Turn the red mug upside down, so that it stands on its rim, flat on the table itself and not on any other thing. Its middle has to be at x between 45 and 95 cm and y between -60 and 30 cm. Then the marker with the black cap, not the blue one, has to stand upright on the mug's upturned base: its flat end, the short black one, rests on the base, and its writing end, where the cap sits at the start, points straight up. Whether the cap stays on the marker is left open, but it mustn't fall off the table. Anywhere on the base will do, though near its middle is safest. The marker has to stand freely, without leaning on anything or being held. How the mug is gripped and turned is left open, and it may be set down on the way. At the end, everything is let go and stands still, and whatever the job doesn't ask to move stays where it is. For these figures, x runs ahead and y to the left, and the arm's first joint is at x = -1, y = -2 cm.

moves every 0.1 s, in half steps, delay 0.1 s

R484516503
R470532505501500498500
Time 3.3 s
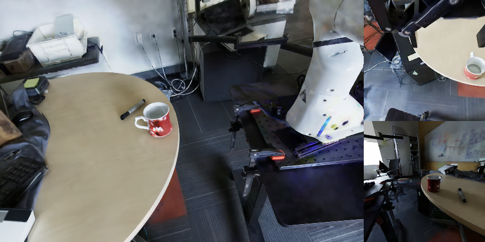C543 R500527370495597477532480407088e622475384

R450552507503500495500
R436566511505498494500
R427574514505498494500
R425576514506496492500
R425576514506496492500
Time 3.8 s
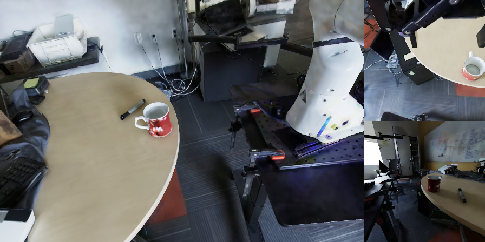C543 R491537371497598479530481407088e614471383

R425572514506494492500
R421566515506494492500
R419564516506494492500
R417562516506494492500
R417564516508494491500
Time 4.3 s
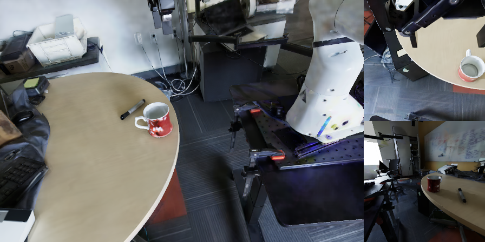C543 R480552373502598482530482406088e597467381

R417566515508494491500
R417566515508494491500
R415568515509494489500
R415568515509496489500
R415570515509496489500
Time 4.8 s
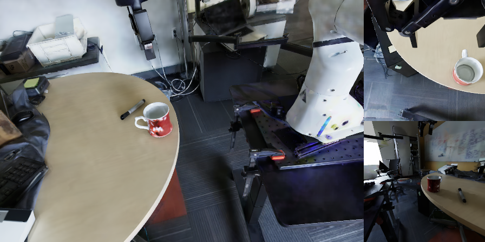C543 R468565374508599487531485406088e579467378

R415570517509494489500
R415572517509494487500
R415570517511494486500
R415572517511494486500
R418574518512494484500
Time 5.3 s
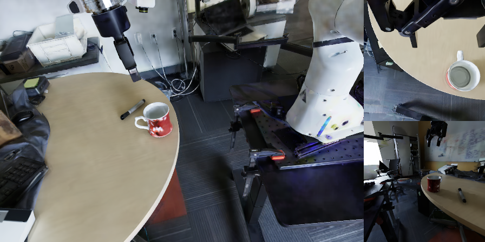C543 R456580376516598492531488406088e559472374

R420574518514494483500
R424574519515492479500
R427574520516492478500
R429574519518492476500
R435572520518494476500
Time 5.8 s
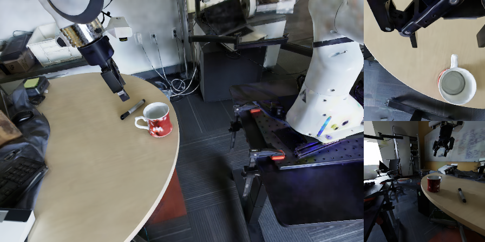C543 R445595378525597500532491406088e539483371

R441564520518494476500
R449556517518496478500
R455544518518498482500
R463532515514498485500
R470518513512500490500
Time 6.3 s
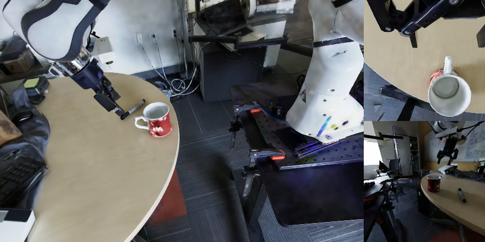C543 R438607380537593508535495406088e524498368

R479512513512500490500
R485508513512500490500
R489508514511500488500
R489510512511500488500
R489510512512500490500
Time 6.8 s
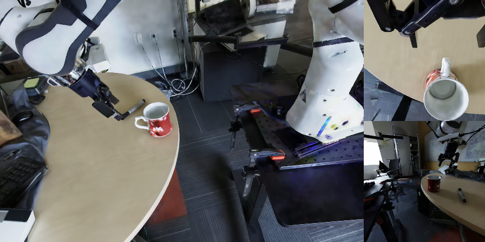C543 R436612381542590512536496407088e519505367

R489512514512500490500
R491506511510500493500
R493498511509500495500
R492492509507502496500
R494488508508502498500
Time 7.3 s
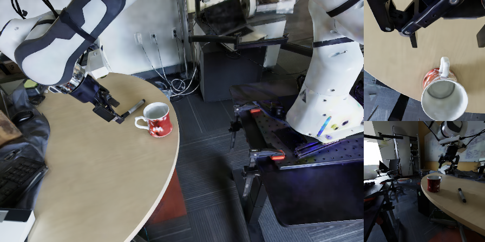C543 R436615382545588515536497407088e516510366

R494488508506502498500
R494490508506502498500
R496492507
R497496505
hold
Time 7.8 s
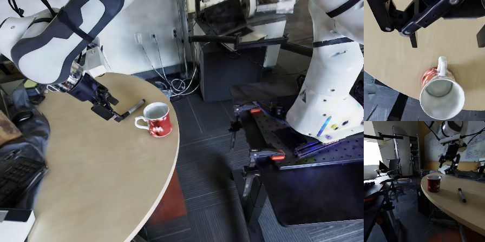C543 R435613382546587517535499407088e516511366

hold
hold
hold
hold
hold
R515522508500502500482
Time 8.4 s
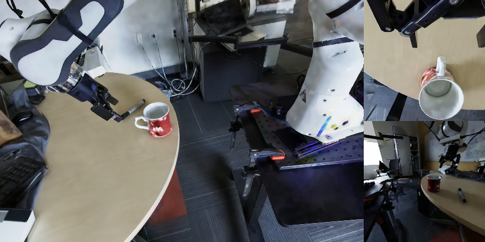C543 R435614383546587517535500406088e515511366

R530544516500504500482
R539564520500504500484
R541572519498504501494
R540568515
R534556511
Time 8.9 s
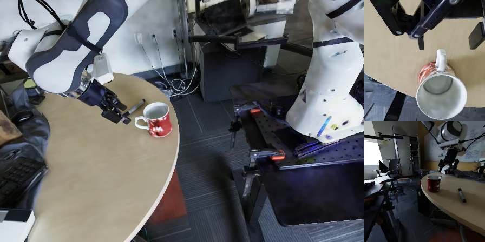C543 R439621386548586518534500406070e515512366

R527544507497504505500
R520528502497504505500
R517522501497502505500
R515520500495502506500
R516520499495502506500
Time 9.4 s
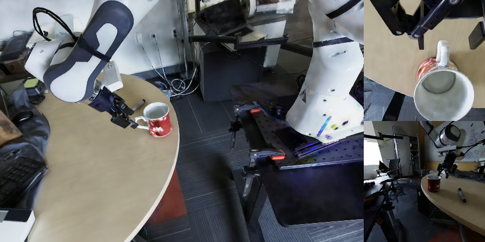C543 R442627387548586518533501406070e515512366

R516522499495502506500
R516518499495502504500
R516516499495502504500
R514516498495502504500
R512514498495502506460
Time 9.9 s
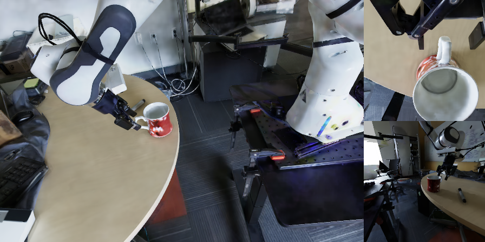C543 R444631388548586518533501406070e515512366

R510510497495502506460
R510508497495502506460
R509504495495502504460
R507504496495502504460
R507502496495502504462
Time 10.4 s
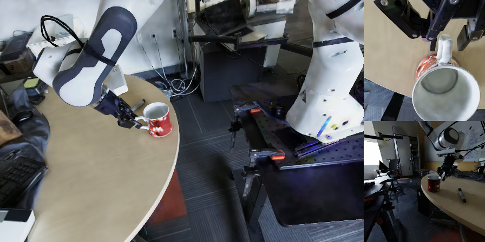C543 R445632388548586518533501406033e515512366

R509502495495502504472
R508498493497502503482
R508498493496502501486
R507498494496502501486
R504498493498502499486
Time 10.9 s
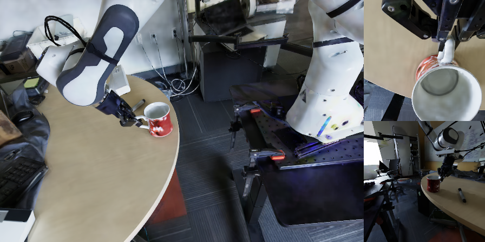C543 R445632388546587517533501406013e516510366

R503498495
R501498496
R499498496
R499498496
hold
hold
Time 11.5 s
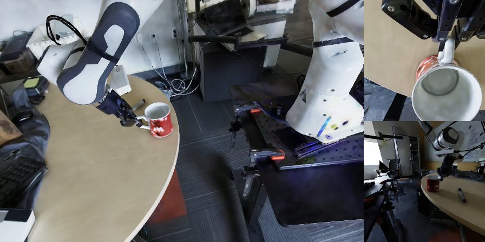C543 R446632388546587516532500405013e516510367

hold
hold
hold
R497498503
R497498503
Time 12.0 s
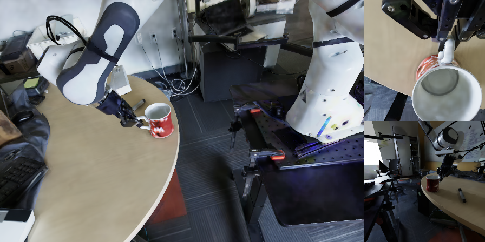C543 R446632387547587515532499405013e516510367

R495500504
R495500504
R495502504
R497502503
R499504502
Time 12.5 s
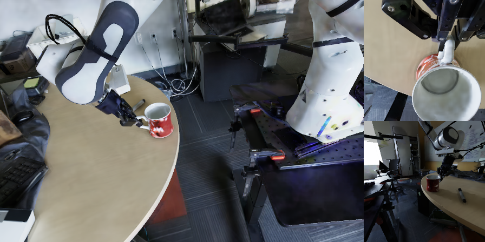C543 R446631387547587515532499405013e517509367

R499504502
R499504502
R499488502499498502490
R499470502497496505490
R496442501487490519490
R496418501478484530490
R502408501468480539490
R514408498462478541490
R524420495460478541490
R527434492461476543490
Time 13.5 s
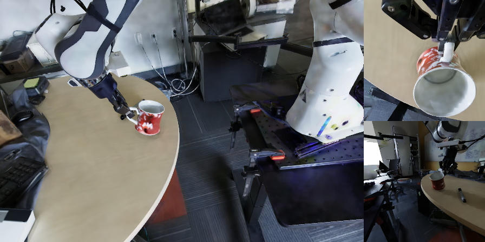C543 R440621389530595506540493408014e523498371

R527446492461476543490
R525454493463474544490
R521458494465476544490
R518460497466476546490
R516462497468476545490
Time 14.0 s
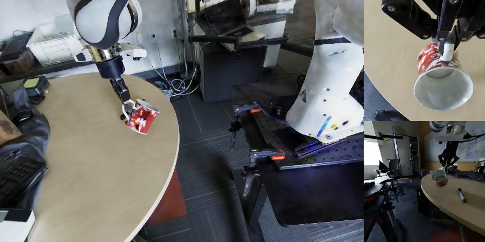C543 R439613389507599485553483417014e534486379

R515464500468476547490
R513468502470476547490
R512470505470478547490
R510474505472478546490
R511478507473480548490
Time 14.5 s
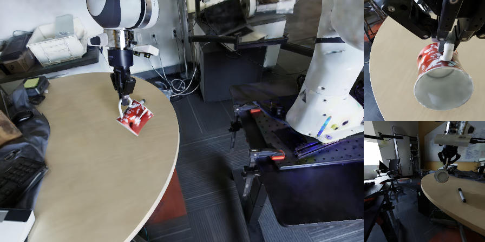C543 R437609388485591460568480429014e540483386

R511484507475480547490
R512488505474480545490
R513496502473478543490
R511504501471478542490
R509520502471480542490
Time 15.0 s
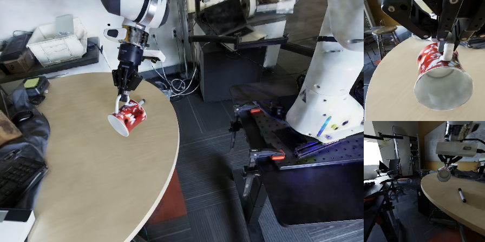C543 R436606389468574440580487442014e542483394

R505530503469480543490
R501536502474484539490
R499538502479486534490
R496532501486492523490
R497526497494494514490
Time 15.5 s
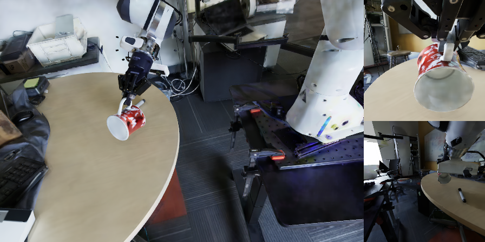C543 R437611390461553425588496452014e539490404

R496520495498498509490
R500518494
R503518495
R506518498
R508518498
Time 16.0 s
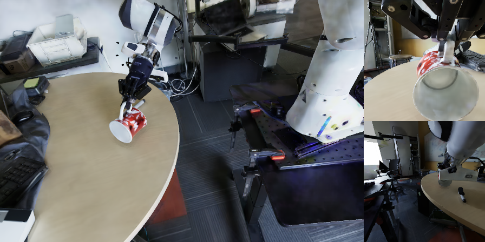C543 R436614389461550423589498454014e536494407

R508520500
R508516500
R506514500
R506510500
R506508500
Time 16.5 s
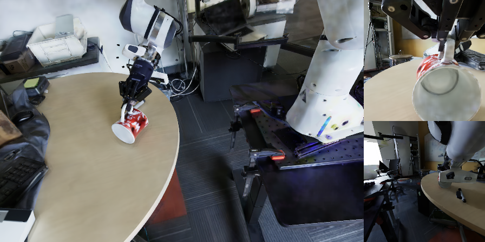C543 R436616389461549422589498454014e535495408

R508508500
R508508500
R508508500
R511508501
R511506501
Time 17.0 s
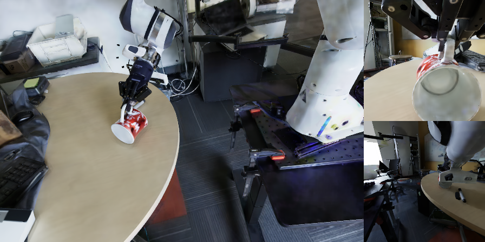C543 R435616389460549422589500454014e535495408

R509504502
R508502500
R508502500
R508502500
R508502500
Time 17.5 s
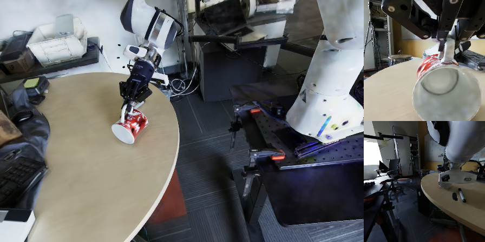C543 R436617389459549423589500454014e535495408

R506502500
R504502499
R504502499
hold
hold
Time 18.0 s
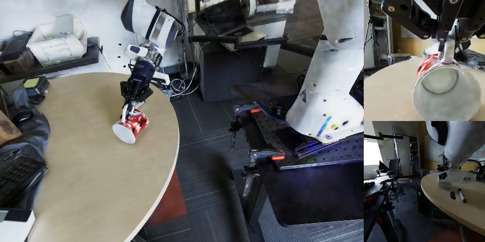C543 R437617389459550423588500453014e536495408

hold
R499504498499498498522
R499506498499498498522
R500504500507498496522
R498502501514498492514
R496496501527500486505
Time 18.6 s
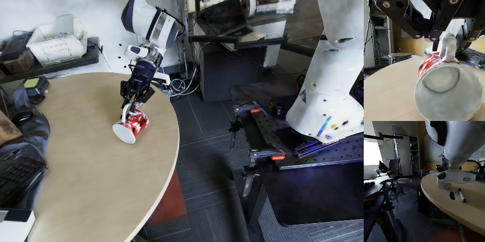C543 R437618389460551424589500454033e536494407

R498490499537500478500
R498484499544500474500
R499480498548500473500
R502482501548502473500
R504486505548504473500
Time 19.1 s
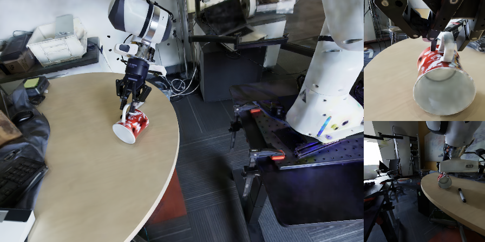C543 R437618389469572439589501455036e537489398

R504492507548504473500
R504494507548506473500
R502496508546506474500
R502498508546506474500
R500500508546506474500
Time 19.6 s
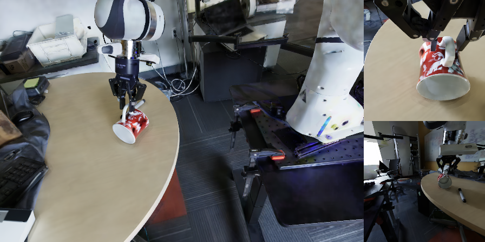C543 R437617389482592465590500456036e538484386

R498500509549506475500
R494500508549506475500
R488500510549506475500
R488502510549506475500
R485506513548506473500
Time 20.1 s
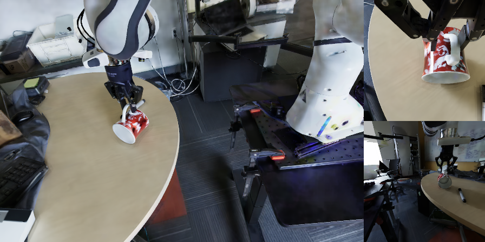C543 R440616389497600495590500455036e537484375

R484510515550506472500
R480514516552506472500
R478514517552506472500
R476514518555506473500
R476512518557506473500
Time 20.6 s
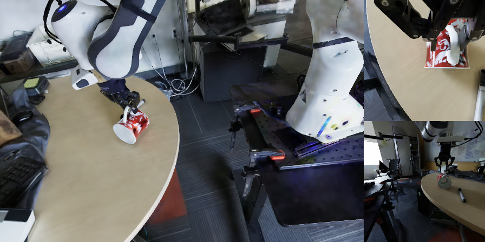C543 R441617389513596523589499455036e533489365

R474512518557506475500
R474510516552506478500
R472508517547504482500
R472504517534504488500
R474500516523504493500
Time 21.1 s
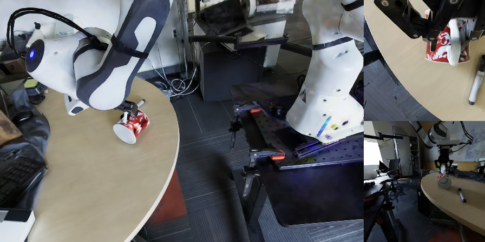C543 R441619389526584547589498455036e526498355

R477496515516504497500
R481494514512506498500
R483492511512506498500
R484494509510504499500
R483498505508502500500
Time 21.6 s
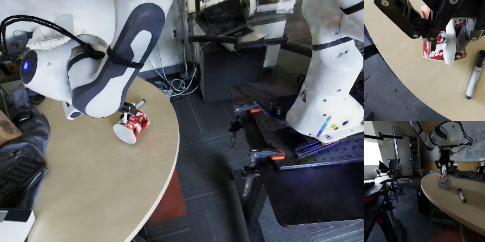C543 R440619390529581552589498454036e524502353

R486500502506502500500
R490500501
R494498500
hold
hold
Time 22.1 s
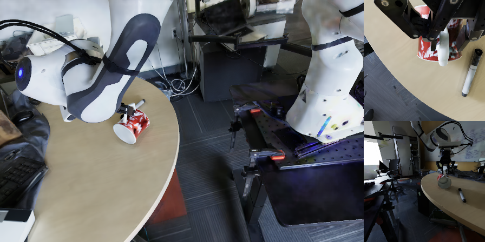C543 R438619391529579554588500453036e522505352

R504498499
R504498499
R506498498
R506498498
R506498498
R506498498
R506498498
R506498498
R506498498
R506498498
R506498498
R504498499
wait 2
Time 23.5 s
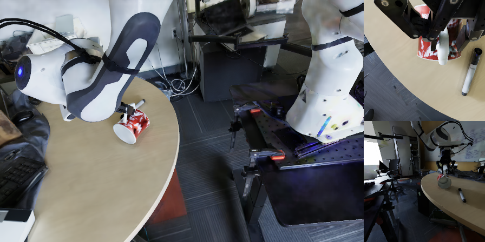C543 R438619391529579554588500452036e522505352

hold
hold
R498504499
hold
R498502499498498501464
R498502499498498501464
